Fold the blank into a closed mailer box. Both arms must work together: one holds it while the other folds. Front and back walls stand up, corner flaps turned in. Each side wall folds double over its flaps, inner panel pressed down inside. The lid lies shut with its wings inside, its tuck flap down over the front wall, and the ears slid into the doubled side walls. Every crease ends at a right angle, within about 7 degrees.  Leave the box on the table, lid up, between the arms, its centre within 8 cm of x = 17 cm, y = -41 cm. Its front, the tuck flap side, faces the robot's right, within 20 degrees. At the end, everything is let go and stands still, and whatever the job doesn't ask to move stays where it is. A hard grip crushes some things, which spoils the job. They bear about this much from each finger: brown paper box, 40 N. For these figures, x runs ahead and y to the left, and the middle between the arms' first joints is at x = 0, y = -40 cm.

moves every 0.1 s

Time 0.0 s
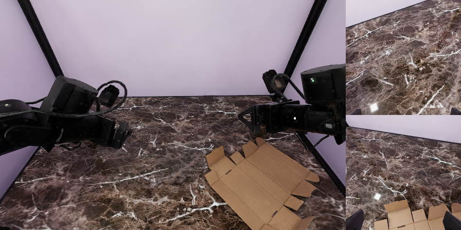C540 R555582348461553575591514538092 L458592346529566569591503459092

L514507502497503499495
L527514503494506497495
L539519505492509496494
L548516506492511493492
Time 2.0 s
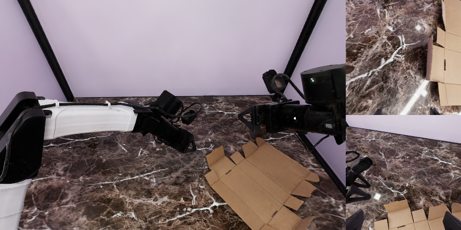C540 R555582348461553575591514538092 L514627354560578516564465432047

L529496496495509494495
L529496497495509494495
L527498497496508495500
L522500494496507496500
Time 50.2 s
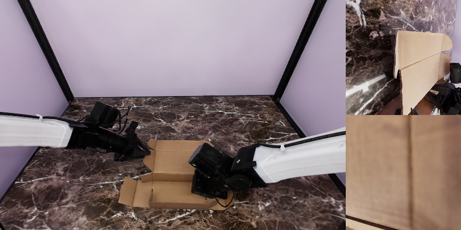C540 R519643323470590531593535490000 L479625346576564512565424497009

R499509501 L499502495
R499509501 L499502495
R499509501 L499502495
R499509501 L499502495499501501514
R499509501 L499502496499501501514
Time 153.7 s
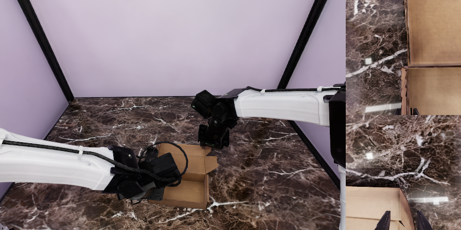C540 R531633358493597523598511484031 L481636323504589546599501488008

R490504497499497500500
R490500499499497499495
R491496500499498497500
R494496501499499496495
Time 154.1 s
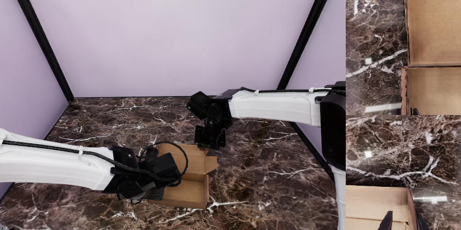C540 R528634358494597522599510486026 L481636323504589546599501488008

R498499499499499494500
R501501497498500493494
R501501497498500492500
R501500498499500493494
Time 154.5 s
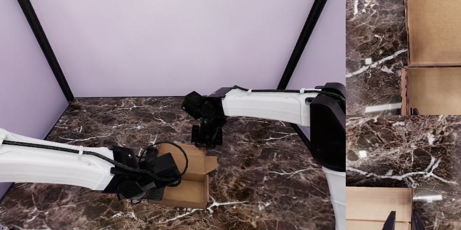C540 R527634358499598521599503487020 L481636323504589546599501488008

R502500498499500492500
R503500497499500494500
R503500498499500496500
R504500498
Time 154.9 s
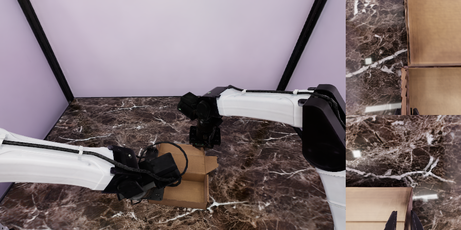C540 R527634358504598520599498487017 L481636323504589546599501488008

R503500499
hold
hold
hold
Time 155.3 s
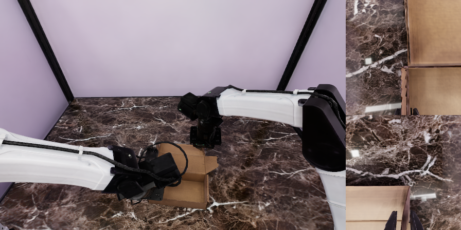C540 R528634357505598520599497487017 L481636323504589546599501488008

hold
R502500500
R505500499500500501500
R506500498
R507500498
R505499498500500502495
R502496500501500502495
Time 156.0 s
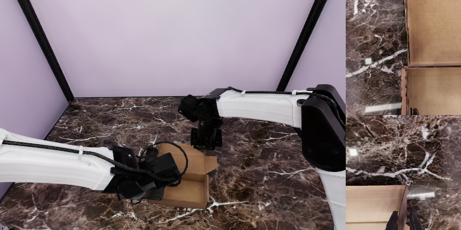C540 R529635356507598518599496487014 L481636323504589546599501488008

R501494501502500503494
R501494501502500503500
R501494501502500503500
R501493501
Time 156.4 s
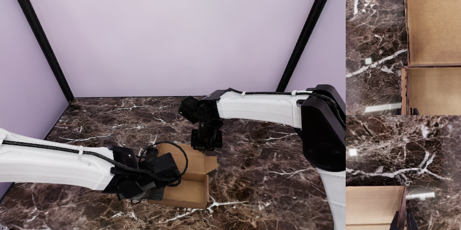C540 R529636356506598519599496487009 L481636323504589546599501488008

R500491502501500503500
R499492502
R499497500
R499501498
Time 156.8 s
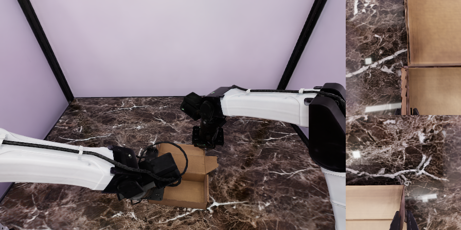C540 R529633357504598520599498486009 L481636323504589546599501488008

R498502498
R499502498
R499502499
R500501499500499499495
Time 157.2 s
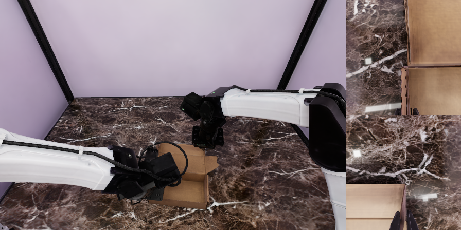C540 R529633357504598520599499487007 L481636323504589546599501488008

R500501499500499499495
hold
hold
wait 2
R500501500500501500507
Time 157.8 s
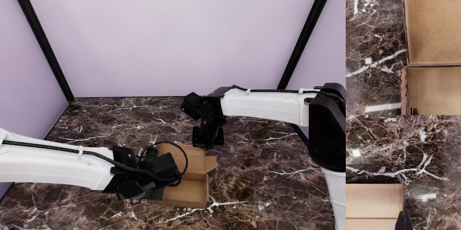C540 R529633357504598520599498487001 L481636323504589546599501488008

R500501500500501500507
R500501501500501500506
hold
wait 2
R500501500500500500506
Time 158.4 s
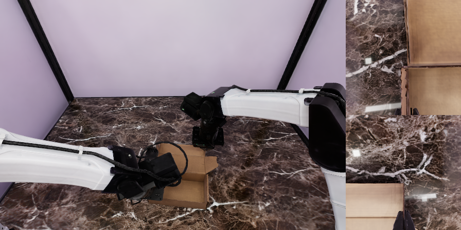C540 R529633357504598520599498487004 L481636323504589546599501488008

R500501500500500500506
R500501500500500500505
hold
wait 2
R500501500500500500507
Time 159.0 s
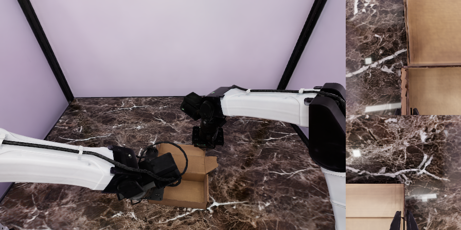C540 R529633357504598520599499487010 L481636323504589546599501488008

R500501500500500500507
hold
hold
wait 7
R500494500500500500505
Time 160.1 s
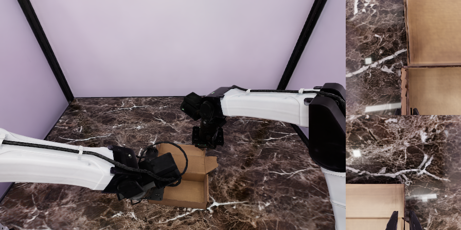C540 R529633357504598520599499487016 L481636323504589546599501488008

R500487501500499501506
R500477499499499506510
R500467497499499511507
R502463486500499519510
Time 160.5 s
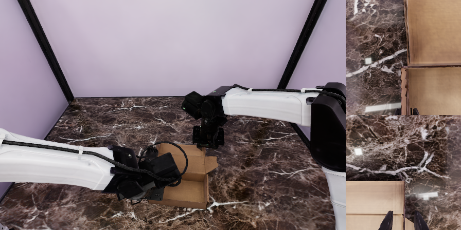C540 R529632356500598518599502487027 L481636323504589546599501488008

R507462475501499525507
R511473466501498528508
R508481468503497531505
R500495478503496531505
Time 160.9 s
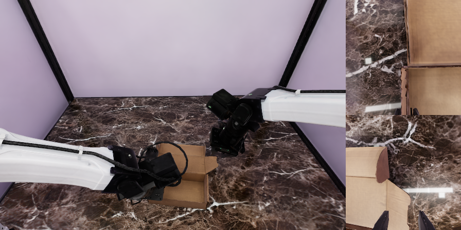C540 R537626344480596516596523484036 L481636323504589546599501488008

R494505487503496530500
R482507500505495524500
R474508507506495518500
R471503511507495513500
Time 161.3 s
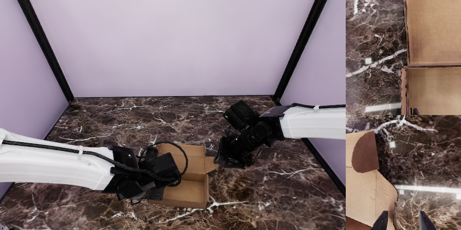C540 R538631341463591517590540484037 L481636323504589546599501488008

R474504511506496510500
R478505506503496506500
R482505502501497504500
R484499502500497500496
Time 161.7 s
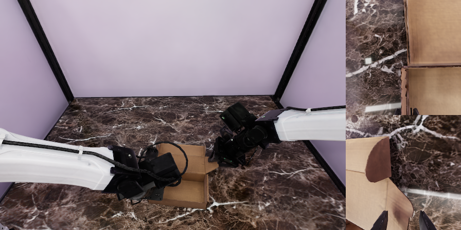C540 R534633342459589519589543486037 L481636323504589546599501488008

R486494503500498497500
R486490505500498495495
R488489505500499493500
R492491504499499490500
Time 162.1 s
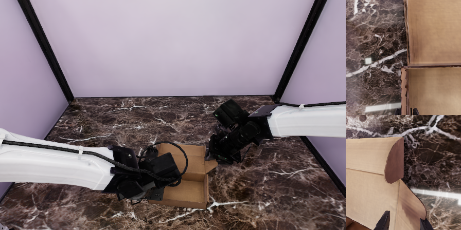C540 R530631343462591518591540488033 L481636323504589546599501488008

R494494502498500487500
R495496502498500485495
R496497501498500484495
R498498500498500484494
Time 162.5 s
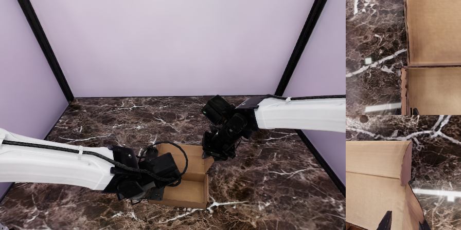C540 R528630345473595517595529488028 L481636323504589546599501488008

R499498500498500484500
R499499500498500484500
R498499500498501484500
R498500499498501484500
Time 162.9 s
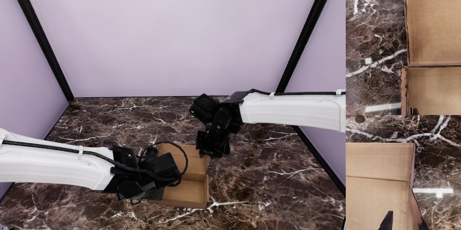C540 R526630345486598515598516488026 L481636323504589546599501488008

R499500499498501485500
R501500498498500486495
R502500498498500486495
R503500498499500487493
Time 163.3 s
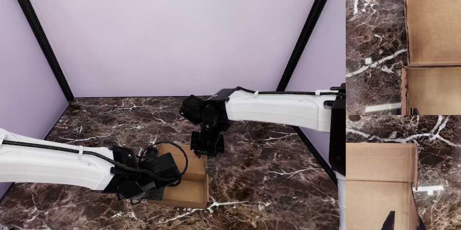C540 R525630346497599514599505488021 L481636323504589546599501488008

R502500498499500488500
R503500497499500491500
R503499498500500494500
R503499499500500496500
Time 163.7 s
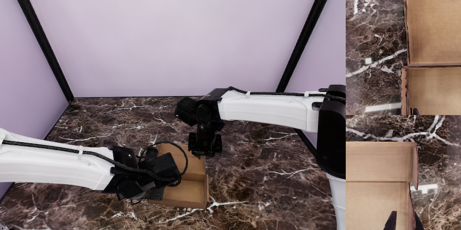C540 R525631345503599513599498488018 L481636323504589546599501488008

R502498499500500497500
R501498499
hold
hold
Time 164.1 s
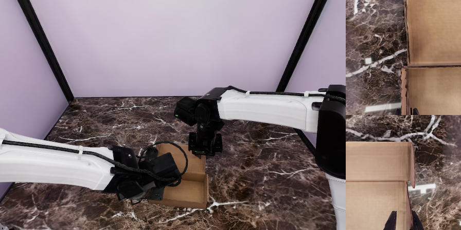C540 R525630345505599513599497488018 L481636323504589546599501488008

hold
hold
hold
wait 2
R500500500500500497500
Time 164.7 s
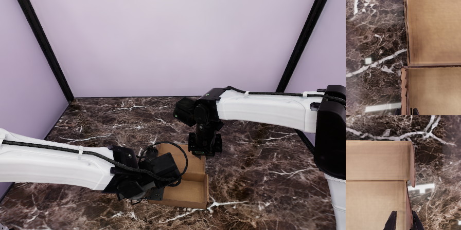C540 R525630345506599513599496488018 L481636323504589546599501488008

R501501499500500493500
R502501499499500493495
R504502497499500495495
R506501497499500497493
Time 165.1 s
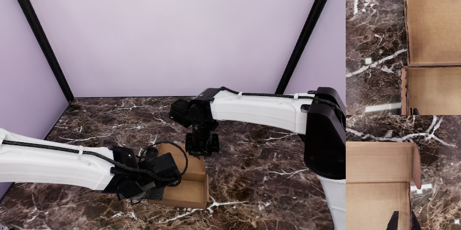C540 R524631345510599513599491488013 L481636323504589546599501488008

R505499498500500498494
R504499499500500499495
R504499499500500499495
R503499499
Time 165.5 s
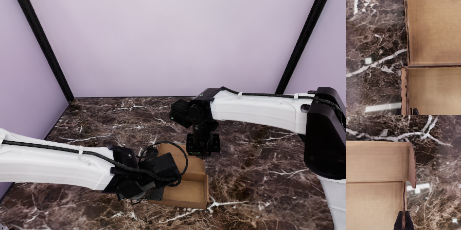C540 R526630345512598512599489488002 L481636323504589546599501488008

hold
hold
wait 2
R500500500500501501507
R500499500500501501507
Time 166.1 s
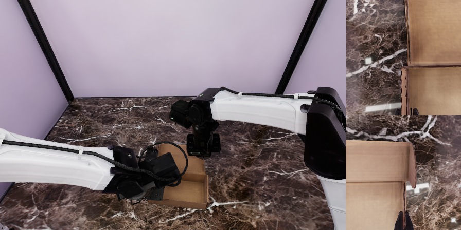C540 R526631345513598512599489489003 L481636323504589546599501488008

R500499500500501501506
R499498500
R499497501
R499497501
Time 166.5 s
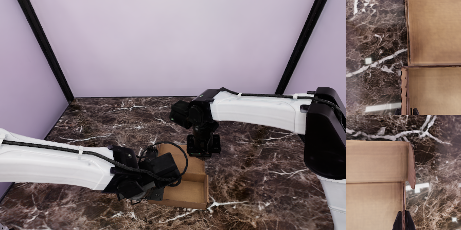C540 R526631345513598512599489488004 L481636323504589546599501488008

R499497500500500501511
R499497500500499501511
R499497499500499501508
R499498500
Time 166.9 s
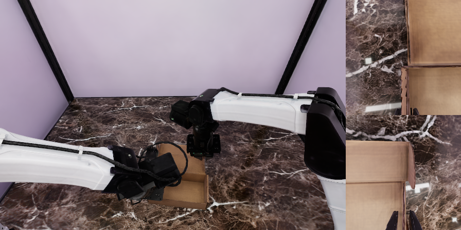C540 R526631345512598512599489488015 L481636323504589546599501488008

R499498500
hold
hold
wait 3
R501500500500500503500
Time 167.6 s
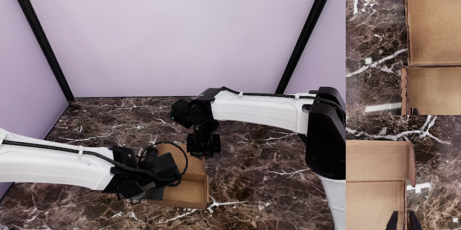C540 R526630345512599512599490488015 L481636323504589546599501488008

R502500500501500506500
R502500499501500506495
R501498502501500505495
R498499504501500504494
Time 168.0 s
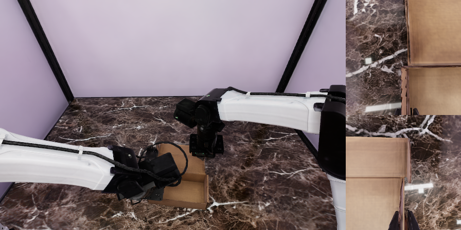C540 R526630344507599513599495488010 L481636323504589546599501488008

R498502503500500502495
R500504501500500500495
R500502501
R501502501
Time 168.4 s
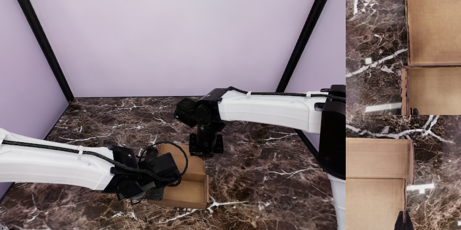C540 R526630344506599513599496488002 L481636323504589546599501488008

R501502501
R501502501
R501502501500501500507
R501502501500501500507
R501502501500501500506
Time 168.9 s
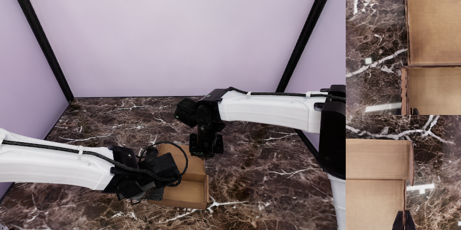C540 R526630344506599513599496488005 L481636323504589546599501488008

hold
hold
hold
R500500499500500499511
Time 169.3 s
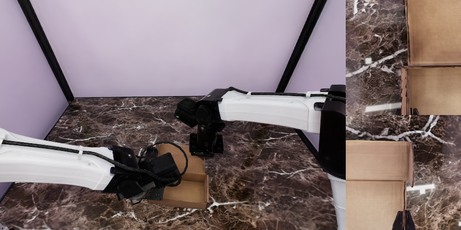C540 R526630345505599513599496488007 L481636323504589546599501488008

R500500499500500499511
R500500499500500499508
hold
hold
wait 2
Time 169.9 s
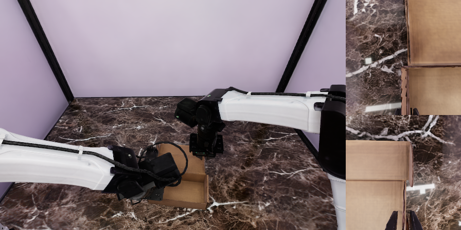C540 R526630344506599513599496488016 L481636323504589546599501488008

hold
hold
hold
hold
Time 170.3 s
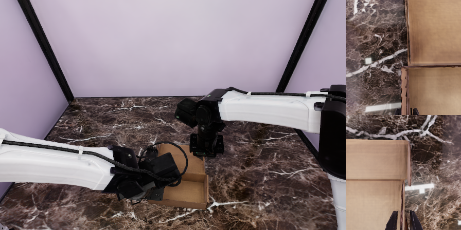C540 R527630344506599513599495488016 L481636323504589546599501488008

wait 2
R498489500501500501505 L500500500501500500505
R498479498502500500505 L500500500501500500505
R499468495504500502500 L500500501501500500516
R500460492506499503500 L501496505503499500512
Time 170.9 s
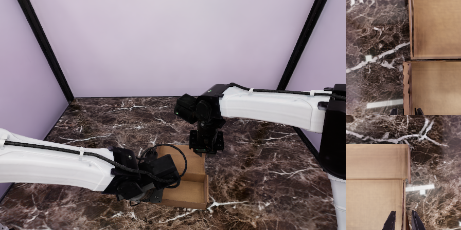C540 R526626345506599514599496487020 L480638321504590543599502488020

R505464477508498506495 L503487505503499499510
R508466466511496510495 L503480504503499499500
R512474456513496511493 L503473504504499499500
R506483469511497510500 L506472506504499498500
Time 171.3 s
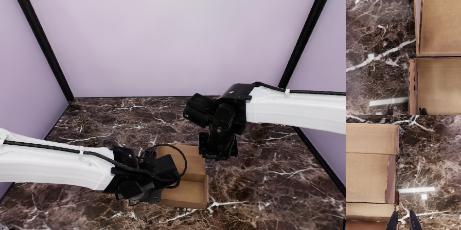C540 R531617333500597522600502491014 L479637321501591542599504488026

R499491473512497510494 L508465507502500497500
R497499473513496509495 L507459507500500497500
R501504462513495508500 L507453507497500497500
R498498470512495508500 L506459505498500497500
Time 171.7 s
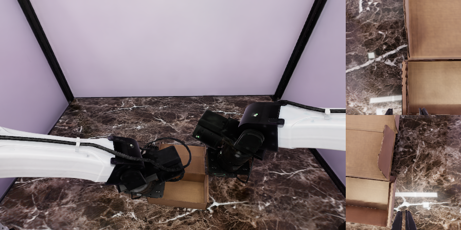C540 R532617322494595531600507498006 L481630321501592540599504488026

R494493488511483503500 L503459515493500497500
R494495503510470495500 L501459524489501497500
R496502506508469490500 L502462526490501497500
R499504503507463487500 L504473531488503499500
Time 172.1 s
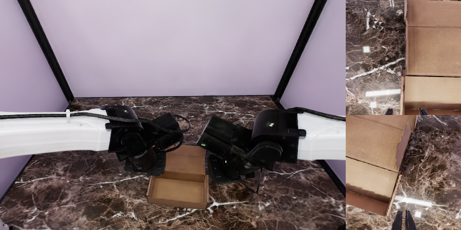C540 R531615320488592536598505519006 L482619329504595532600498493026

R499504502507460485500 L503488529486505503500
R499504502507458484500 L505493532484506503500
R500504502508453482500 L504495539484505503500
R499504502508448480500 L502496539483505504500
